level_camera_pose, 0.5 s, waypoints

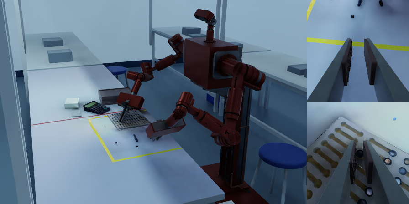R -193 812 1907, -37 70 -61, -85 0 52, 9. L 10 722 1473, -34 71 62, 88 0 47, 15. Camera 839, 0 34 94, 100 0 0
R452703727463570439415500552009 L502681618466571562588500547015

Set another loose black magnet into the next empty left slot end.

R452704727463570439415500552002
